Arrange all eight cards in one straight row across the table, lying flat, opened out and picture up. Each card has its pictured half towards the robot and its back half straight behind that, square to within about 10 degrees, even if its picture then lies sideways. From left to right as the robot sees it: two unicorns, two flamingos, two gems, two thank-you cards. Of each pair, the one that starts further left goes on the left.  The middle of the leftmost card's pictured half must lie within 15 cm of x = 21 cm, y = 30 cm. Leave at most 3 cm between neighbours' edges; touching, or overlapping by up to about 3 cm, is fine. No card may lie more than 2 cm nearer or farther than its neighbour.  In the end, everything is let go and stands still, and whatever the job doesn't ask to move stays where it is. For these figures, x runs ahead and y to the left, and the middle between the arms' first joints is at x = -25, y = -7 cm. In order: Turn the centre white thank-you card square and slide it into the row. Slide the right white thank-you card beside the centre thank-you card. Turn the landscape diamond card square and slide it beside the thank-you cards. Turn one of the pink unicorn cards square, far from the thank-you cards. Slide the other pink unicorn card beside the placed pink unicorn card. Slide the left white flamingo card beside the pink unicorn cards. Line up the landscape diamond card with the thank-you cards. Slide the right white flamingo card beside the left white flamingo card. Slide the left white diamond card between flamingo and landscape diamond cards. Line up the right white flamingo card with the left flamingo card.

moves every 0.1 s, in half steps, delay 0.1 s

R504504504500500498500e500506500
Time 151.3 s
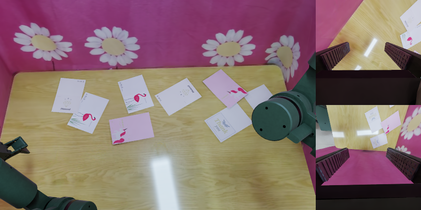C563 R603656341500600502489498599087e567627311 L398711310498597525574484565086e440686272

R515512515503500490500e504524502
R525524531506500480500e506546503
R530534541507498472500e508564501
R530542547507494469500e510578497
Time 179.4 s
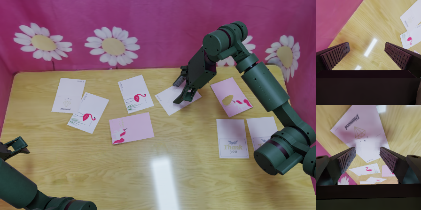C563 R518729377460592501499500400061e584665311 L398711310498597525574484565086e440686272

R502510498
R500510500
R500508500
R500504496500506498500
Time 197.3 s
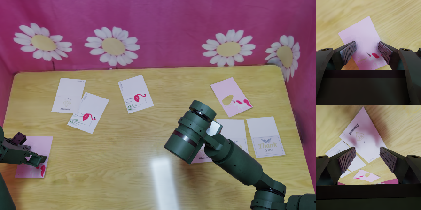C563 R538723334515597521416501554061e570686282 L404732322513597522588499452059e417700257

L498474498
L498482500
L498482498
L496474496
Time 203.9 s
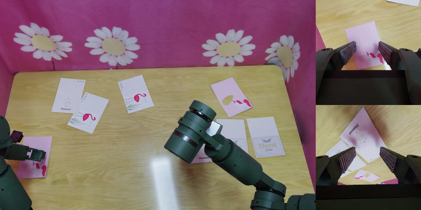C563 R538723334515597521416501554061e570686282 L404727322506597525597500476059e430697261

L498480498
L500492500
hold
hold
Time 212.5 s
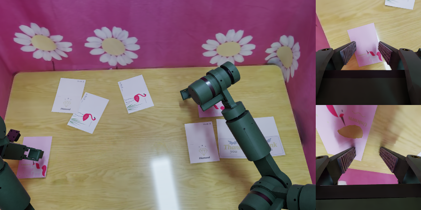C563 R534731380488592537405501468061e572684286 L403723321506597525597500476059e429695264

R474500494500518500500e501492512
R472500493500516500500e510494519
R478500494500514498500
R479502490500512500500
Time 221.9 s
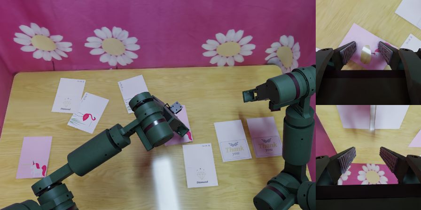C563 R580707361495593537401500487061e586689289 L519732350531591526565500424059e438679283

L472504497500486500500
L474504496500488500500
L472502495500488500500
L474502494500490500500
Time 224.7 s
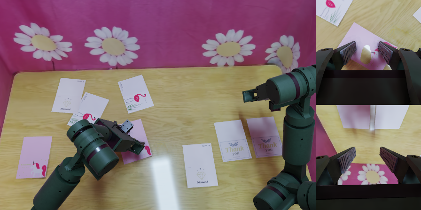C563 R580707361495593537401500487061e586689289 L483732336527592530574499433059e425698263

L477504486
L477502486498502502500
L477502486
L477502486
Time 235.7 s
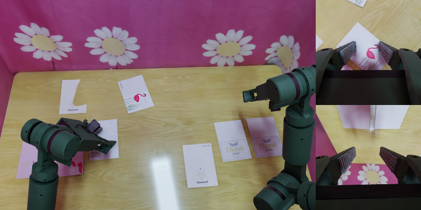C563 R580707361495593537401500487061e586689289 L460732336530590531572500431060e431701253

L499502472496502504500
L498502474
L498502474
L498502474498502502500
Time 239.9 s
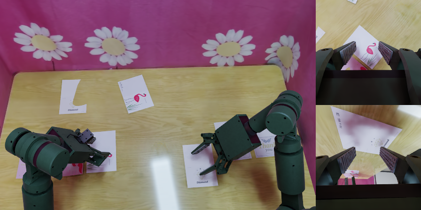C563 R533725313449585484531501405061e585699270 L457723325528592528571500429060e433700253

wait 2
R502510500
R502518500
R504520498
R504520498
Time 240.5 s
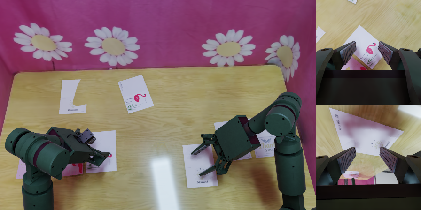C563 R533727313449585484531501405061e586699269 L457723325528592528571500429060e433700253

R502514500
R500510500
R500508500
R500506498
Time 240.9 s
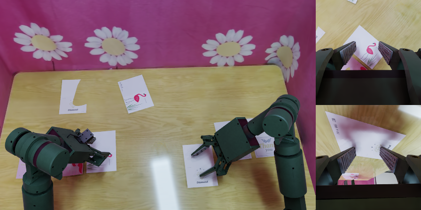C563 R533730313449585484531501405061e588700268 L457723325528592528571500429060e433700253

R500504502
R501502508e509500509
R502500518
R504500524
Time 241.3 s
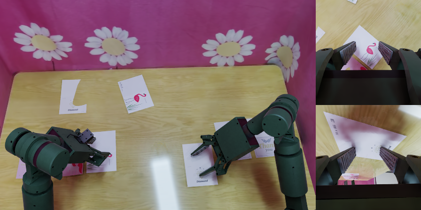C563 R533731314449585484531501405061e589700269 L457723325528592528571500429060e433700253

R502500526502498500500
R502500526
R504500524
R504500524
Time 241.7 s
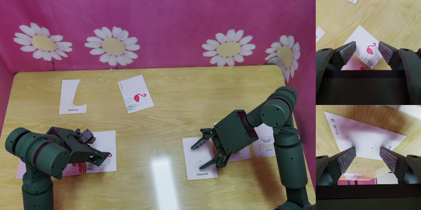C563 R534731320449585484532501405061e590699273 L457723325528592528571500429060e433700253

R504500526
R504500526
R504502526500498500500
R504502526
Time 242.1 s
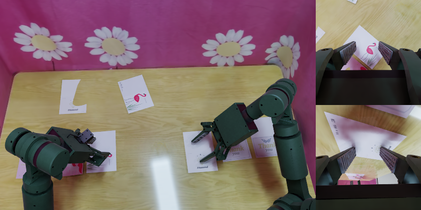C563 R534731325449585484532501405061e591697278 L457723325528592528571500429060e433700253

R502500526
R502500524500498498500
R503500514
R501500508
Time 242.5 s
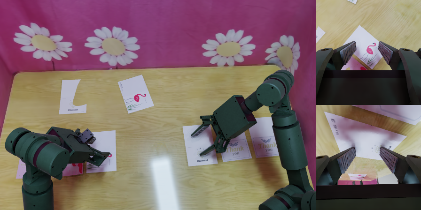C563 R535731330450585483533501406061e591695282 L457723325528592528571500429060e433700253

R499500508
R499496506
R502492502
R504484500
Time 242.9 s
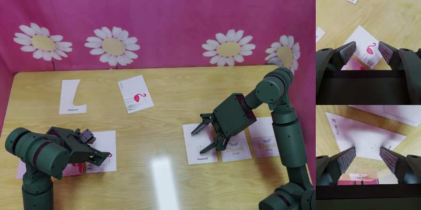C563 R535731332450585483533501406061e591694284 L457723325528592528571500429060e433700253

R506476503
R504482504
R506482505
R512476503
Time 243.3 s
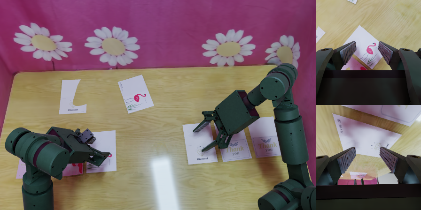C563 R536726332450585483533501406061e591693286 L457723325528592528571500429060e433700253

R512476505
R510478505
R504488502
hold
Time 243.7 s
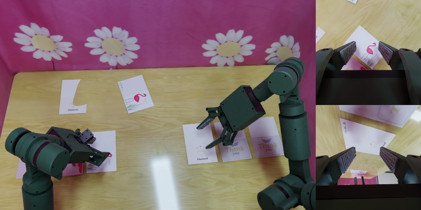C563 R538722333450585483533501406061e591691288 L457723325528592528571500429060e433700253

hold
hold
R505500507500504498500e502500502
R518498522499518494500e500498502
R532494539499536488500e496496504
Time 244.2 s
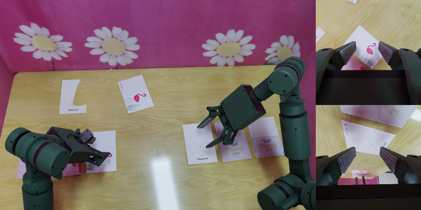C563 R539722334451586485529500404061e590691288 L457723325528592528571500429060e433700253

R547488555500550484500e494494503
R560482562500562484500e491492507
R572476565500572484500e491492507
R581470562499578488500e491490507
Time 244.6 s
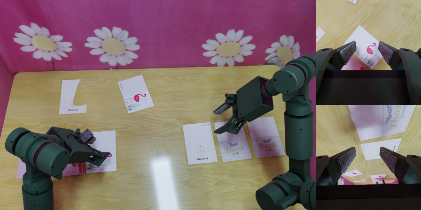C563 R552719347459591504486498401061e589690289 L457723325528592528571500429060e433700253

R583464556501580492500e489490507
R582464546500578496500e491492507
R577466535502570498500e491492505
R566470524502560500500e492494503
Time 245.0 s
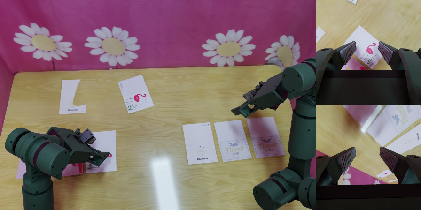C563 R570711358474593525431500428061e587688291 L457723325528592528571500429060e433700253

R549476515502546502500e496496504
R528486507502526502500e498498502
R508496503502508500500e498500500
R500500500
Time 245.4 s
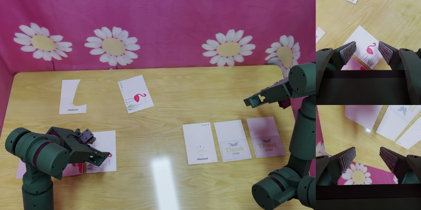C563 R579707361482593533413500450061e586687291 L457723325528592528571500429060e433700253

hold
hold
hold
L504498504e499498506
L514498521502504502500e498494518
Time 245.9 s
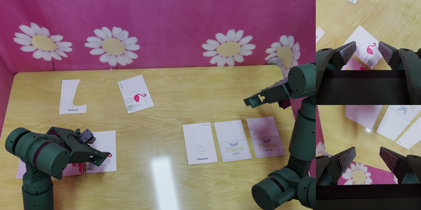C563 R579707361482593533413501451061e586687291 L457723325528592528571500429060e433700254

L530496541504508502500e493490529
L543494556506510503500e490484541
L552494569506510505500e489478551
L559498576504510504500e486472561
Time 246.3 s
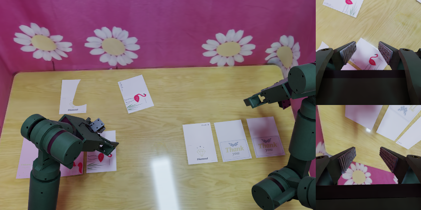C563 R579707361482593533413501451061e586687291 L465722335528591529566503425060e432697261

L561500580504512502500e484466565
L557504582504510502500e482462567
L551506581e481454569
L543508576498502502500e484448567
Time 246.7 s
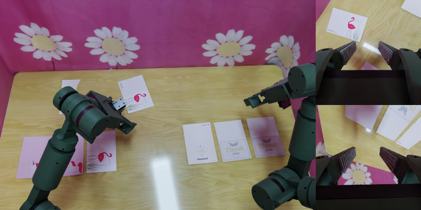C563 R579707361482593533413501451061e586687291 L479723353529591529561506421060e428689275

L533510575e484444565
L521510574498496500500e484444559
L508508567496490500500e485444553
L500504562496490500500e488446545
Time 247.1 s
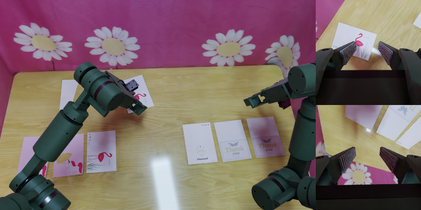C563 R579707361482593533413501451061e586687291 L486726369529592527562504422060e425678288

L495502556496490498500e488450537
L490500545496490498500e489460529
L489498533498492498500e494470520
L494498520500494498500e495484510
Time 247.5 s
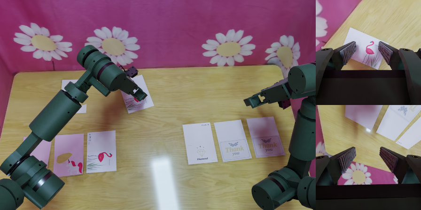C563 R579707361482593533413501451061e586687291 L485726380528592527568500426060e422668295

L497500508e500494504
hold
hold
hold
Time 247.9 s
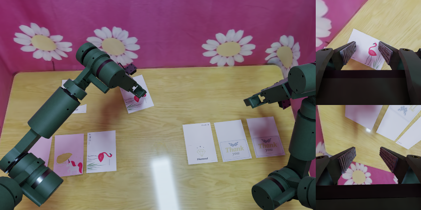C563 R579707361482593533413501451061e586687291 L484726381528592527569500428060e422667296

hold
L500508500
L500516500
L500520498
L498520498
L498516498
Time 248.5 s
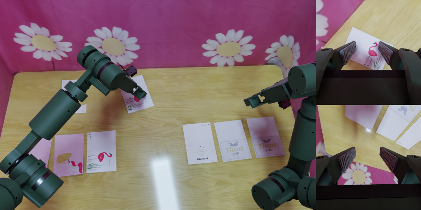C563 R579707361482593533413501451061e586687291 L485729381529592527569500428060e422668296

L500512500
L500510500
L500510498
L501506494
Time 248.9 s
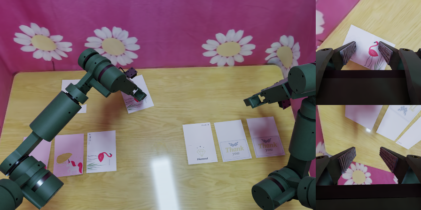C563 R579707361482593533413501451061e586687291 L484732381529592527569500428060e422669295

L499502492
L500502482498502500500
L500502474
L500502474500504500500
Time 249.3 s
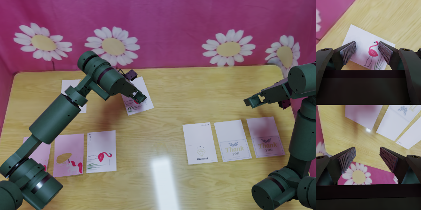C563 R579707361482593533413501451061e586687291 L485732379529592527568500427060e421671294

L500504474
L500502474500504500500
L498502474
L498502474500502500500
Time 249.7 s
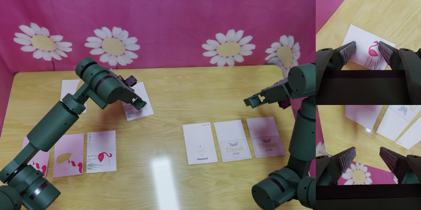C563 R579707361482593533413501451061e586687291 L485732373530592526566500425060e419675291

L500502474500504500500
L502502474
L500502474498504500500
L501502472
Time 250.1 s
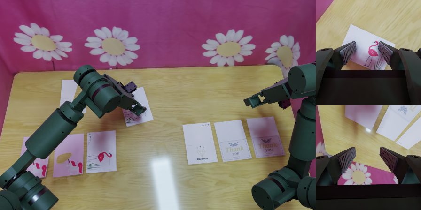C563 R579707361482593533413501451061e586687291 L485732368530592525564500423060e417679289

L501502472500502500500
L500504474500504500500
L500504474
L500502474500504500500
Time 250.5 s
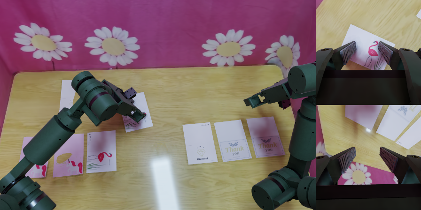C563 R579707361482593533413501451061e586687291 L485732362531592525562500422060e416682286

L500502474
L501502472500504500500
L501502472
L500502474498504500500
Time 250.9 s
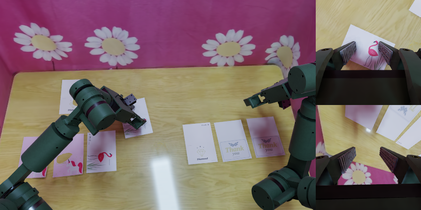C563 R579707361482593533413501451061e586687291 L485732356532592524560500420060e414684284

L500504474
L500502474500502500500
L501502472500504500500
L500502474
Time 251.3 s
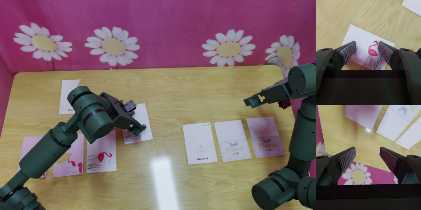C563 R579707361482593533413501451061e586687291 L485732351532592523558500419060e413687281

L500502474500504502500
L501502472
L500502474500504500500
L500502474
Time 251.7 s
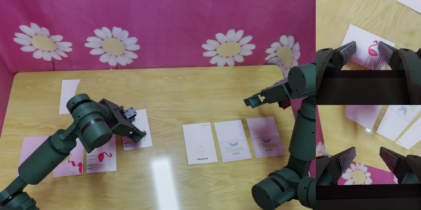C563 R579707361482593533413501451061e586687291 L486732345533592522556500417060e412689279

L501502472498504500500
L500502474
L500502474500502500500
L501502472500504500500
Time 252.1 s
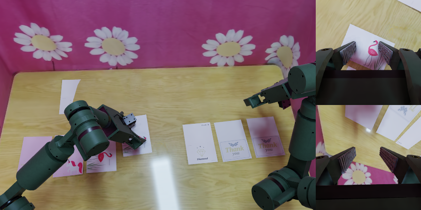C563 R579707361482593533413501451061e586687291 L486732340533592521554500416060e412691276

L500502474e510516479
L500502474500504500500e512516477
L503502472
L500502474498502500500
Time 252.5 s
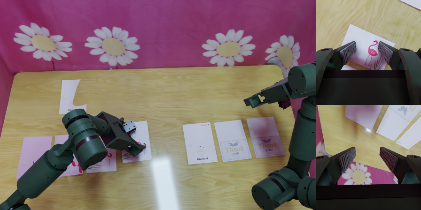C563 R579707361482593533413501451061e586687291 L486732334534592521551500414060e412694273

L500502474498504500500
L500502484
L499502490e513510485
L501502490e518510482
